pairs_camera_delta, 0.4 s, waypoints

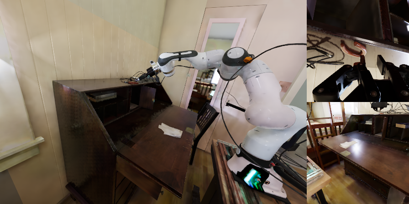R -143 -189 884, -87 47 14, 3 33 -94, 29. Camera 419, 16 -93 -33

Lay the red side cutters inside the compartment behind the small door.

position x=-29 y=+15 z=+15 rotation rx=+0.1 ry=-2.1 rz=+3.4 grip=+1
